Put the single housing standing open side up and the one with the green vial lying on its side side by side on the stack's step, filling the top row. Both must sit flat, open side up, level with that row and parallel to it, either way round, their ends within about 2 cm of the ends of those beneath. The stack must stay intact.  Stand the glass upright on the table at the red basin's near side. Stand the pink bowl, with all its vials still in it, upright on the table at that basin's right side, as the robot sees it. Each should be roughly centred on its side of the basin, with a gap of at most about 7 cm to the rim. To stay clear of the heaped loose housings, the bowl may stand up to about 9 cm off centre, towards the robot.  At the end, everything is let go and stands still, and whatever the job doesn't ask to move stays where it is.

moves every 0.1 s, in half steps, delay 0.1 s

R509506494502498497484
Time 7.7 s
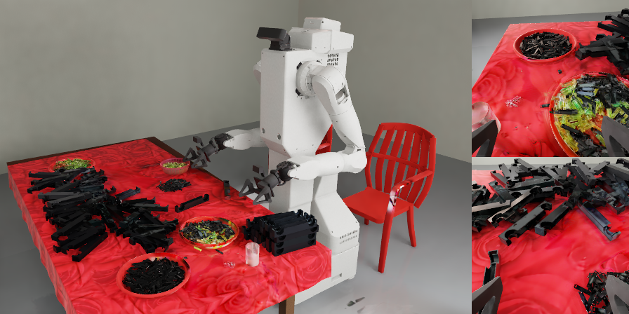C519 R440684744422538450445497584089e576672826 L511680634424533444442503581089e638673730

R514516490504496493484 L498500503
R533530476508492488476 L498500503
R546542468510490485486
R532532478508492488492
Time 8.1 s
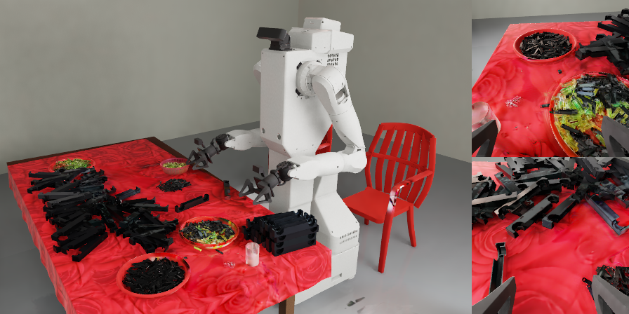C519 R446689739427544448441498581057e577672826 L511680634424533444442503581089e638673730

R531530480508492488487
R536536476512492486487
R544540467513490485493
R529528478507492490500
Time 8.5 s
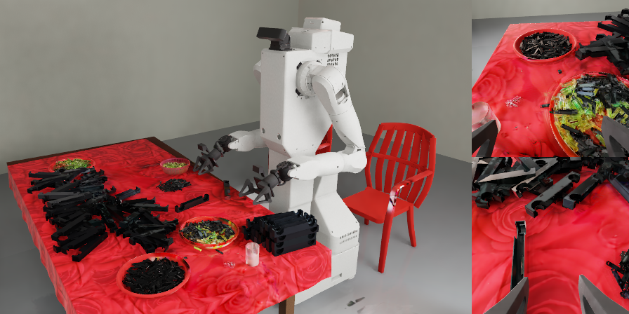C519 R455694733435554446436499577043e577672827 L511680634424533444442503581089e638673730

R519522486507494493500
R518524488507496493500
R520522485506494492500
R515518488504496493500
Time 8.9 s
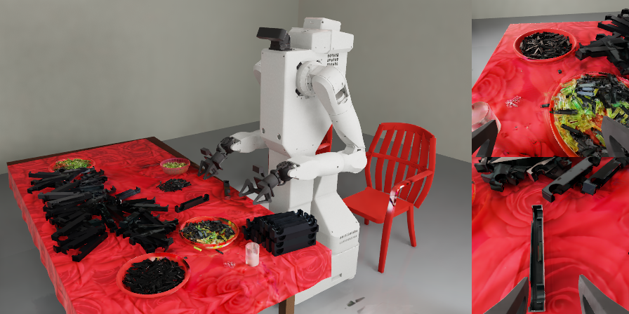C519 R459698730440559446433499574043e577672827 L511680634424533444442503581089e638673730

R510514492506498494500
R508512491505498496500
R506512492502498497500
R504512493502498497500
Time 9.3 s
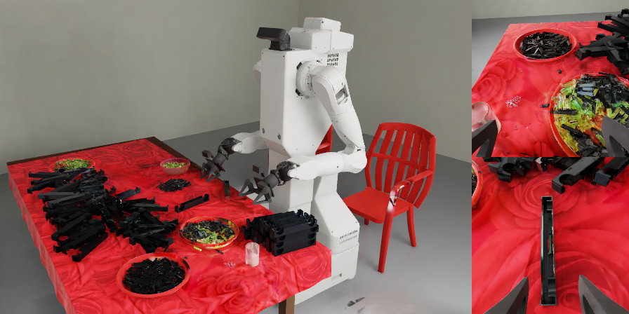C519 R461700728442561446431500573043e576672827 L511680634424533444442503581089e638673730

R507512493503498495500
R507512493505498496500
R502508497
R498506499
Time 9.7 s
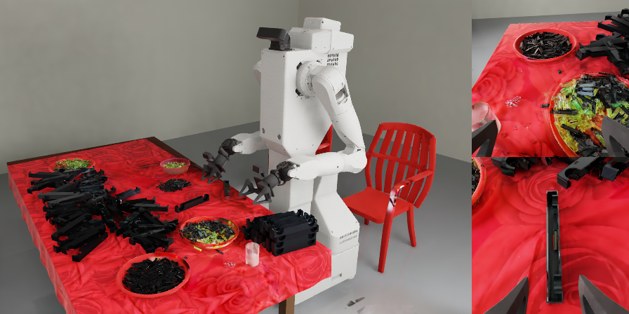C519 R463701727445563446430500572043e576672826 L511680634424533444442503581089e638673730

R496504502
R496504502
R496504502
R496504502
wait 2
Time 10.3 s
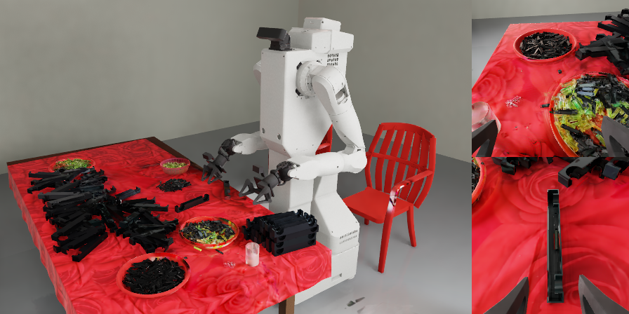C519 R463702727445564446430500572043e575673826 L511680634424533444442503581089e638673730

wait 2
R495510497
R491522492
R482544483
R477556480
R482542483498498499500
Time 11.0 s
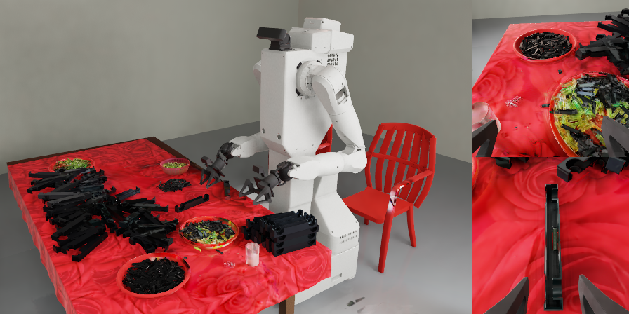C519 R460710725445564447430499572043e573674825 L511680634424533444442503581089e638673730

R487534487
R488534485
R488536485
R493532488
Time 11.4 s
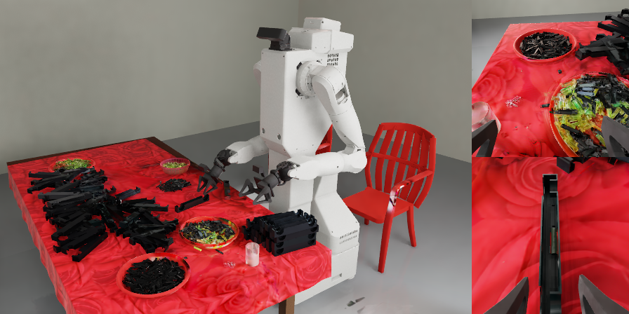C519 R457718724445565447430499571043e570675822 L511680634424533444442503581089e638673730

R497516491
R498514492
R500514493
R500512493
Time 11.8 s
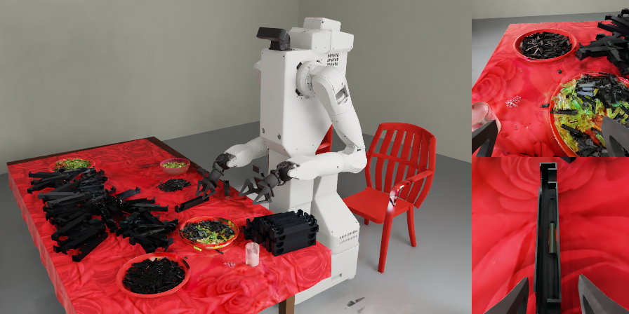C519 R456721723445564447430499571043e569676821 L511680634424533444442503581089e638673730

R502516494
R502512494
R502510494
R503510495
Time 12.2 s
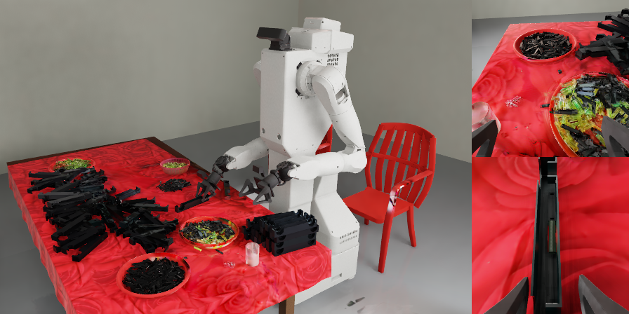C519 R456724723445564447430499571043e568676821 L511680634424533444442503581089e638673730

R503506495499498502460
R503502495499498502460
R503498495498500499471
R502498497498500499478
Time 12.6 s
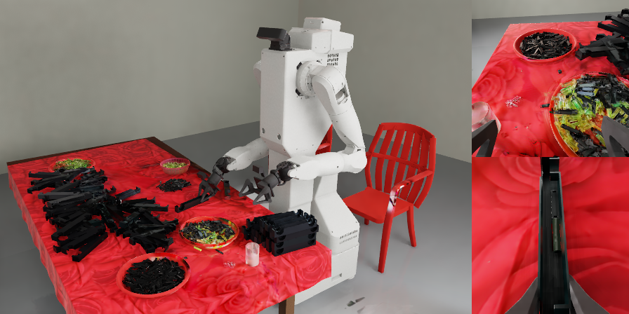C519 R456725722445564446430499571023e568676821 L511680634424533444442503581089e639673730

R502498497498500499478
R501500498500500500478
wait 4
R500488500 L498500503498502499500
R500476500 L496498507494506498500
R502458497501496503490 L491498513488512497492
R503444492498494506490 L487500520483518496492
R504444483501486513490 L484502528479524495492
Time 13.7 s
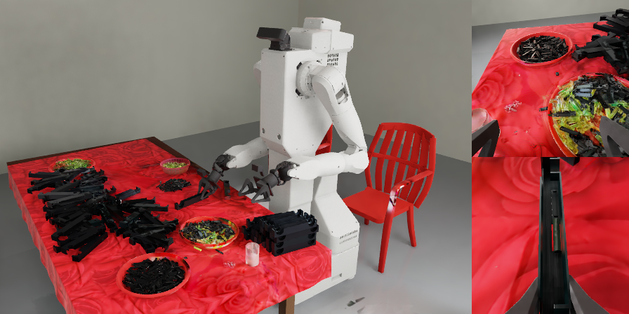C519 R456717720445563445429499570018e567676822 L509679636420530448448510585081e642673726

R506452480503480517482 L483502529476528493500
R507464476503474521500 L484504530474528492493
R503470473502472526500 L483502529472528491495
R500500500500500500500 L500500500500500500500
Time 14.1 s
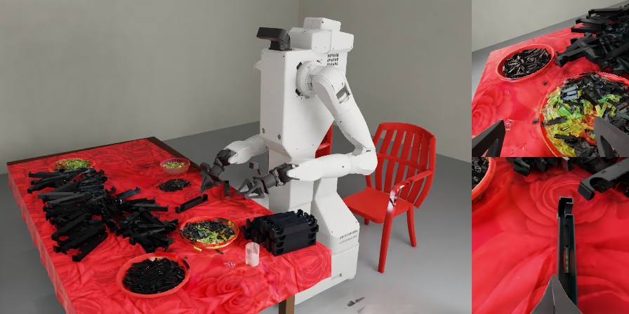C519 R458709715447556437419488557000e563676827 L505679643413526459466528590073e648671717

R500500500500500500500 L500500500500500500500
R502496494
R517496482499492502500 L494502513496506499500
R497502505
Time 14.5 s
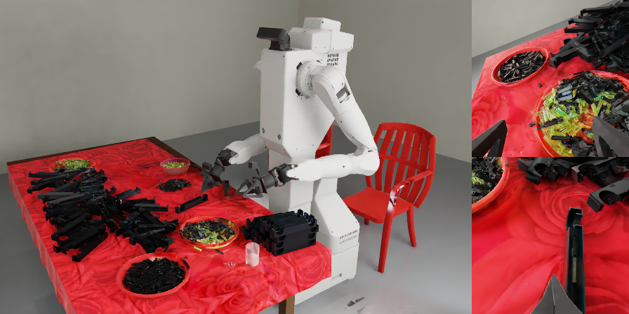C519 R460709714448556436418489557000e561676829 L505679644412526459466528590073e649671715

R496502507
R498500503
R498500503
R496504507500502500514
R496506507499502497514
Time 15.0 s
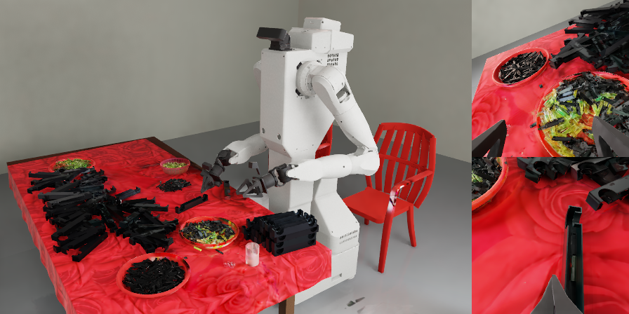C519 R459709715447556436419488557001e561676829 L505679643412526459466528590073e649671715

R491512510500504493527
R491514510499506490516
R489522517501508488523
R487524515500510486516
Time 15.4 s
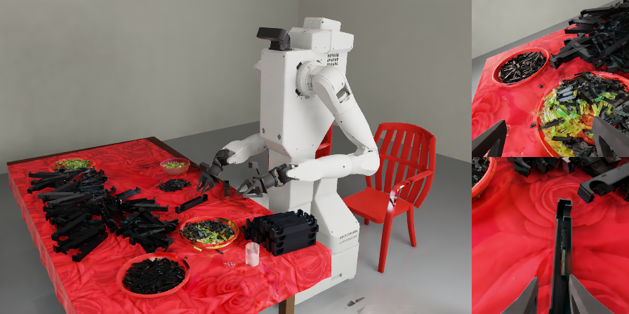C519 R456712718447559439421491560033e561676828 L505679643412526459466528590073e649671715

R488526514500510486510
R488526511499508487500
R494528506498504492500
R498530503499504494500
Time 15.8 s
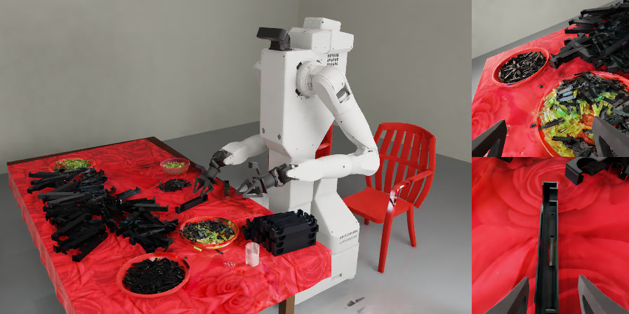C519 R453717722449563442424497565043e561677826 L505679643412526459466528590073e649671715

R502526501
R501522498
R501518498
R501516498
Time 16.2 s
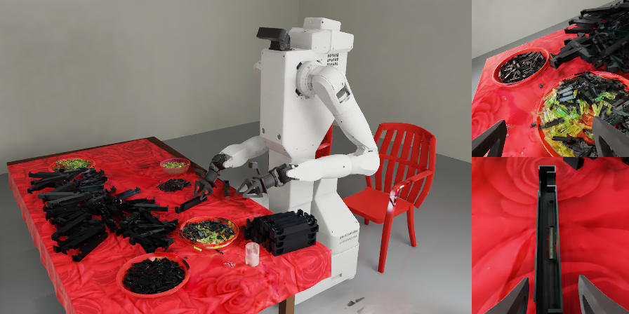C519 R453722722449564443424498565043e562677825 L505679643412526459466528590073e650671715

R501514498
R501508496
R501508496
R501508496
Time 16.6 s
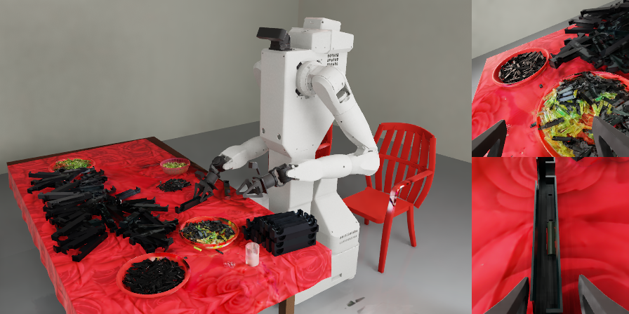C519 R453724722449564443424498565043e562677825 L505679643412526459466528590073e650671715

R502508497499500497460
R502504497499500497460
R501498496498500499471
R501498496498500499478
